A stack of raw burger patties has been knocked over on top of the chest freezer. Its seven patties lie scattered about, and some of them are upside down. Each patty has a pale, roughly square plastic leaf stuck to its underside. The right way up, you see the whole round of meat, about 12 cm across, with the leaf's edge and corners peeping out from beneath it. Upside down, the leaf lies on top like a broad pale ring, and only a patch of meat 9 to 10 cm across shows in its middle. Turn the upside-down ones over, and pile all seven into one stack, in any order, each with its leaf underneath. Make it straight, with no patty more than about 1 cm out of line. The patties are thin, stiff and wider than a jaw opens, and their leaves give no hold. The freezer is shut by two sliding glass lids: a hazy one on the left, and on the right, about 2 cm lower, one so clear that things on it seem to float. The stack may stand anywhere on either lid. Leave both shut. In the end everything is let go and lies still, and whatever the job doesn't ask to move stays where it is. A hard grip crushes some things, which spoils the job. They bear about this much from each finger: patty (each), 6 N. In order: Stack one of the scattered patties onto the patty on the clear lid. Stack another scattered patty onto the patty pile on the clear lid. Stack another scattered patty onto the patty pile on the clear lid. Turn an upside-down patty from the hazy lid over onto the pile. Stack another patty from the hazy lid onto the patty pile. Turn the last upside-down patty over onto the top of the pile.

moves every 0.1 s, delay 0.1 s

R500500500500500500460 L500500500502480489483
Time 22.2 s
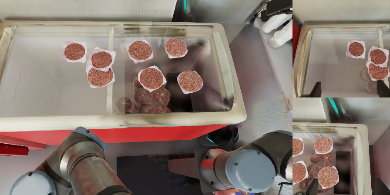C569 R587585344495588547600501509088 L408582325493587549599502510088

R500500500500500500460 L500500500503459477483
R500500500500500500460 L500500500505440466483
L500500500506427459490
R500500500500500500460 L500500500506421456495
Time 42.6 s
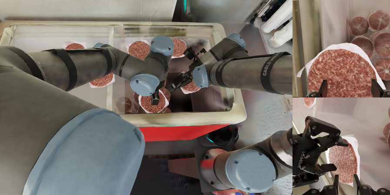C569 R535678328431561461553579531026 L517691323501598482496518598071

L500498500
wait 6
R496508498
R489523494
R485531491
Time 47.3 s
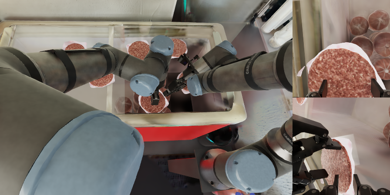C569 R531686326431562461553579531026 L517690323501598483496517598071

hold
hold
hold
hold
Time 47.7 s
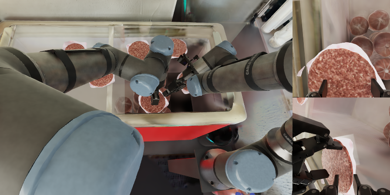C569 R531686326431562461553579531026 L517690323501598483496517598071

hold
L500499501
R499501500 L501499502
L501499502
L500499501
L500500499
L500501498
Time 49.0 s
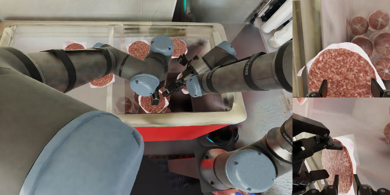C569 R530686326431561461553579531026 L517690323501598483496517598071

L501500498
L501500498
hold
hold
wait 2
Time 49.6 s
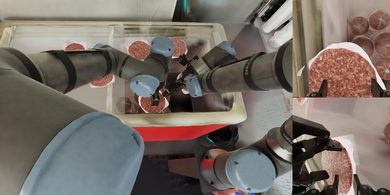C569 R530686326431561461553579531026 L517690322501598483496517598071

hold
hold
L500500499
hold
hold
hold
hold
hold
hold
hold
hold
hold
hold
L500500499
hold
hold
hold
hold
hold
hold
L500500499
hold
hold
hold
hold
hold
L500500499
hold
hold
hold
hold
hold
hold
L500500499
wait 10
L500500499
hold
hold
hold
hold
hold
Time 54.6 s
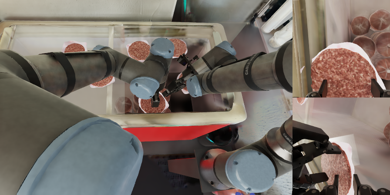C569 R530686326431561461553579531026 L517690320501599483496517598070

L500500499
hold
hold
hold
hold
hold
L500500499
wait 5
L500499499
L500497499
L500496499
L500495499
L500494499
L500494499
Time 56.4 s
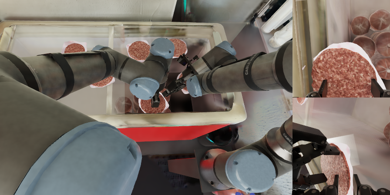C569 R530686326431561461553579531026 L517689320501599483496517598071

L500494499
L500494499
L500494498
L500493498
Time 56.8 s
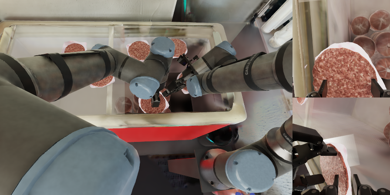C569 R530686326431561461553579531026 L517688320501599483496517598071

L500493498
L500493498
L500493498
L500494498
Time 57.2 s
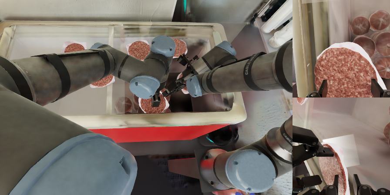C569 R530686326431561461553579531026 L517686320501599483496517598071

L500495498
L500497499
L500498499
hold
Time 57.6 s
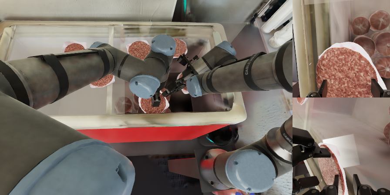C569 R530686326431561461553579531026 L517685319501599483496517598071

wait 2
R497500495
R495501489
R493501486
R489500485
R485499485
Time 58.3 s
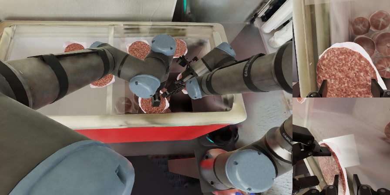C569 R529686323431561461553579530026 L517685319501599483496517598071

R487499489
R488498491 L500500504
R490497493499500501500 L500500509
R493498495 L494501510501500500500
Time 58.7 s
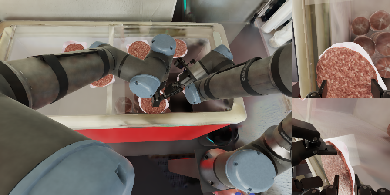C569 R526686321431561461553579531026 L517685319501599483496517598071

R495498497 L488503510502500500500
R497499498 L482504509503500501500
L478505507504500501500
L476504506505500501500
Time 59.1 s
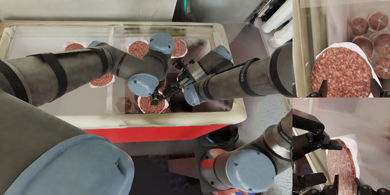C569 R525686320431561461553580530026 L515685322501599484496516599071

L475504506506500501500
L479503505505500500500
L479504504505500500500
L479504503505500500500
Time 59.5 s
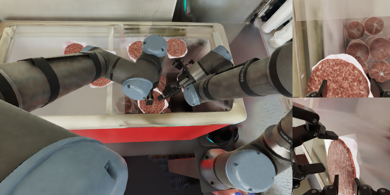C569 R525686320431561461553580530026 L510686323501599489496511599071

L477505502506500500500
L476505501506500501500
L475505501507500501500
L480504501505500501500
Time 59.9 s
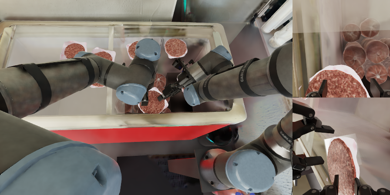C569 R525686320431561461553580530026 L504688323500600493496507600071

L480505501506500501500
L480506501506500500500
L479508501507500500500
L481511501506500500500
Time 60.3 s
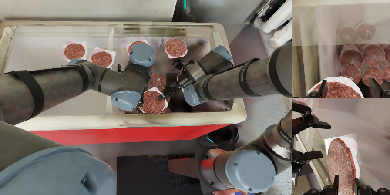C569 R525686320431561461553580530026 L500689323500600498496502600071

L484513500504499500500
R495500501 L489510501
R490500501 L492508501
R486500501 L495505501
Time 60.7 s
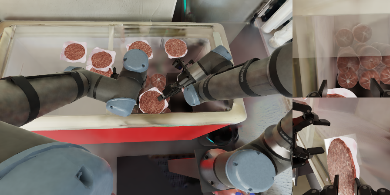C569 R524686320431561461553580530026 L497691323500600501495499600071

R484500502 L497503501
R484500502 L498502501
R488500502 L498502501
R489497500498500503500 L498501500
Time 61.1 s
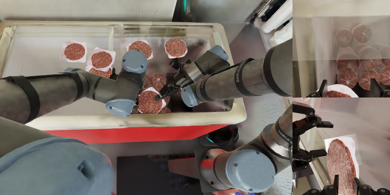C569 R521686320431561461553580530026 L496692323500600502495498600071

R491495499497500506500
R492493498496500507500
R492493497496500508500
R493494497496500508500
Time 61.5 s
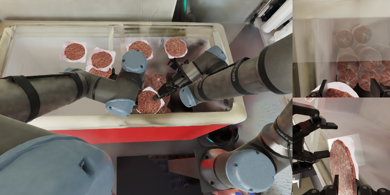C569 R519685320428557459549583528026 L496692323500600501495499600071

R493495497496500507500
R493495497497500506500
R494496498497500506500
R494496498498500505500
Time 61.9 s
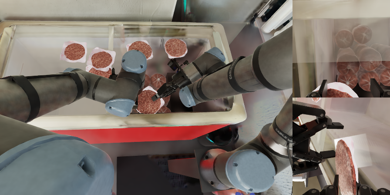C569 R517684319425551457545586525026 L496692323500600501495499600071

R495496498498500505500
R496497499498500504500
R497498499499500503500
R497498499
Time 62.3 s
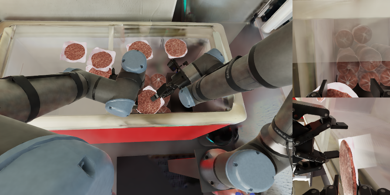C569 R516683318424547456541588523026 L496692323500600501495499600071

R497499499499500502500
R496499499
R496499498499500502500
R496499498499500502500
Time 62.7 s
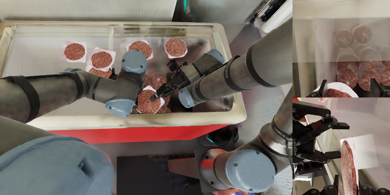C569 R515683318423546456540589523026 L496692323500600501495499600071

R496498498499500503500
R496498498498500503500
R496499498498500503500
R496499498
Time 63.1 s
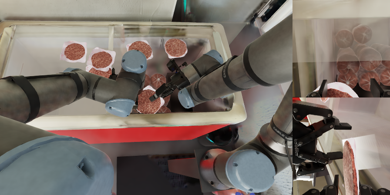C569 R514682317422544455538590522026 L496692323500600501495499600071

R497499498
R497499499
R498499500
hold
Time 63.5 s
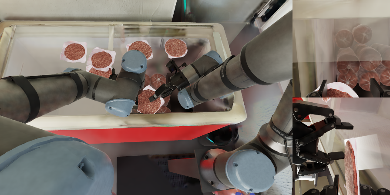C569 R514682317421543455537590521026 L496692323500600501495499600071

hold
hold
R500500500500500500485
R500500500500500500485
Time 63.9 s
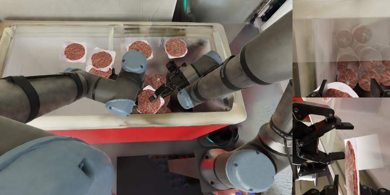C569 R514682317421542455537591521026 L496692323500600501495499600071

R500500500500500500485
hold
hold
hold
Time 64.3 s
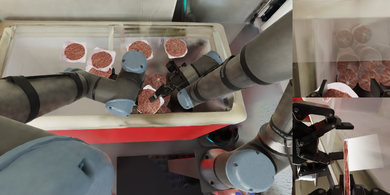C569 R514682317421542455537591521011 L496692323500600501495499600071

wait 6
R500495500499500503500 L494495500
R500489500497500505500 L488489500
R503477502495500508500 L480478499
R507467504494500510500 L473467498
R510458506494500512500 L469460498
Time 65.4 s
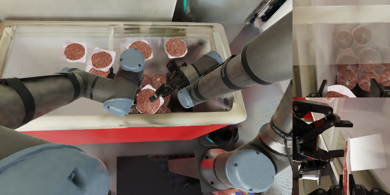C569 R514679317420538454533593518011 L493689323500600502495498600071

R512453508493500513500 L467455497
R509462506495500510500 L474464498
R507473505497501507500 L482475498
R504484503498501504500 L490486498
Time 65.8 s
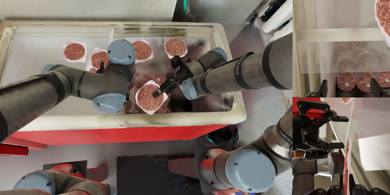C569 R516669318417528452524596513011 L486679322500600501495499600071

R502492502 L495493499
R501496501 L498496500
R501498501 L499498500
hold
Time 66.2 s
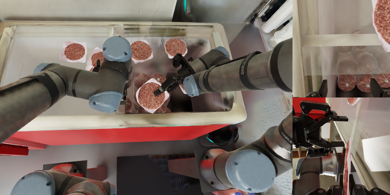C569 R517667319416526452522597512011 L484677322500600501495499600071

hold
hold
hold
hold
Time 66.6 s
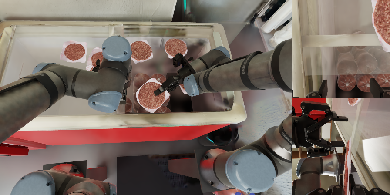C569 R517667319416525452522597513011 L484677322500600502495498600071

R500501511500502499500
R504503542501507499500
R513507586501515499500
R529512631500523499500
R528511615500520499500
R547514638500525499500
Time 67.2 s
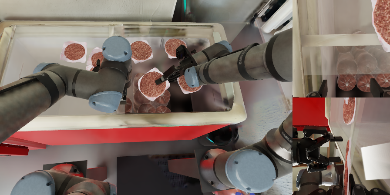C569 R520669340411527464525596510011 L484677322500600501495499600071

R539511603500519499500
R558515621500523499500
R547512590500517499500
R564516602500520500500
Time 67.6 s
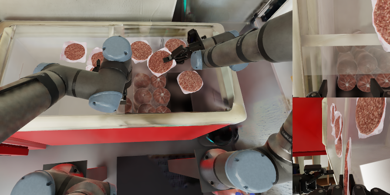C569 R531671368406527480527596506011 L484677322500600501495499600071

R571517599500520500500
R567516586499518500500
R551512562499514500500
R533508538499509500500
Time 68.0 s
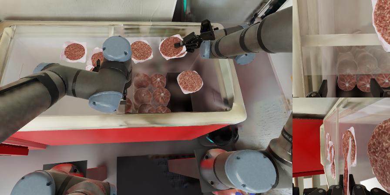C569 R548675392404528496528596501011 L484677322500600501495499600071

R518505520500505500500
R509503509
R504502504
R502502502
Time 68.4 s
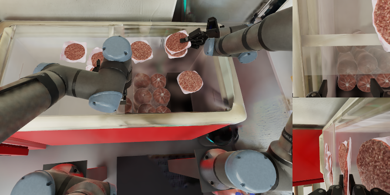C569 R551676395404528499528596501011 L484677322500600501495499600071

hold
hold
hold
hold
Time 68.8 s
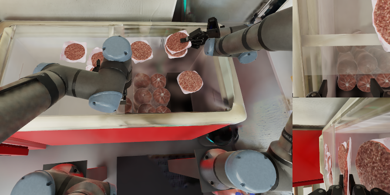C569 R552676395404528499528596500011 L484677322500600501495499600070

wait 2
R499505499500499498500
R499515499500499493500
R499520499500500491500
R499518500500500491500
R499513500500500494500
R500508499500500496500
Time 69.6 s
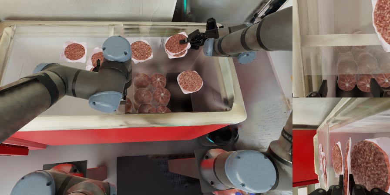C569 R552680395406534499534594501011 L484677322500600501495499600071

R500505499
R500503499
hold
hold
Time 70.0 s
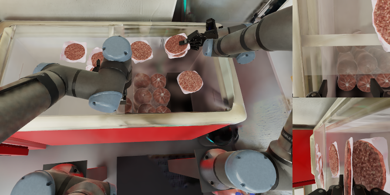C569 R552681395407535499535594501011 L484677322500600501495499600071

hold
hold
hold
R498496500500500500515
R497493500500500500514
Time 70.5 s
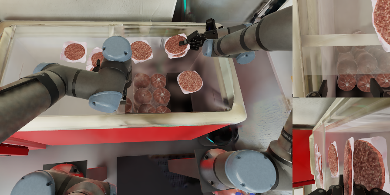C569 R551681395407536499536593501011 L484677322500600501495499600071

R498499500500500492515
R500506501500500484514
R507508501500500481500
R513508501500500481500
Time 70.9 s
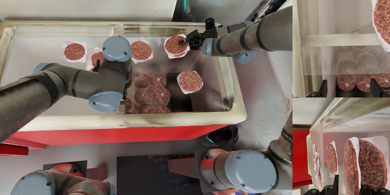C569 R551682395410543499543590500026 L484677322500600501495499600071

R519505501501500482500
R523503501501500484500
R522501501501500486500
R523500501500500489500
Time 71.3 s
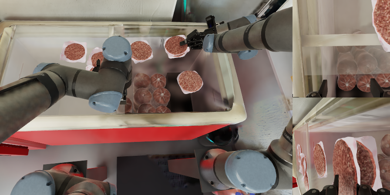C569 R555684395417556499556583501026 L484677322500600501495499600071

R524499501500500491500
R525499501500500493500
R522498502501500495500
R522492502501500496500
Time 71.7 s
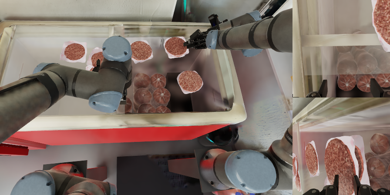C569 R561684395422562498562578500026 L484677322500600501495499600070

R523485502501500496500
R522464502501500495500
R521445501501500494500
R516451501500500495500
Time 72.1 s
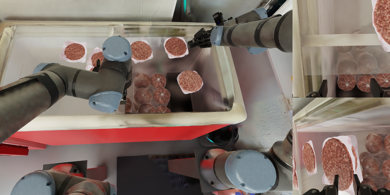C569 R566679395424565499565576501026 L484677322500600501495499600070

R511462501500500496500
R507477501
R504487501
R503493501
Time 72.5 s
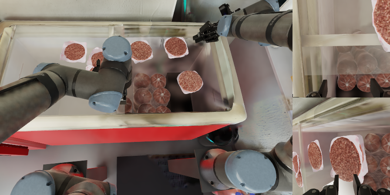C569 R568671395426567498567574500026 L484677322500600501495499600070

R502495501
R501497501
hold
hold
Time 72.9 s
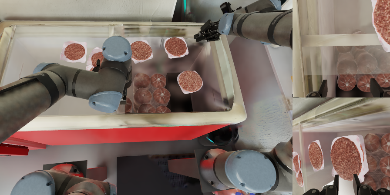C569 R569670395426567499567574501026 L484677322500600501495499600070

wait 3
R503502493
R510505473500497500500
R520509443500494500500
R529513409499491501500
